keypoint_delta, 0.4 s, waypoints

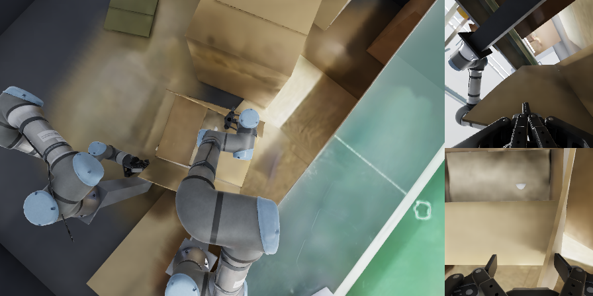R 107 1093 175, 2 100 0, 34 0 94, 87. L -394 1174 -26, 90 -28 -32, 40 81 42, 0. Camera 952, 0 100 8, 100 0 0

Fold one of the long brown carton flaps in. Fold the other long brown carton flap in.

R491522475499500496503500505 L500486506506515509505505509
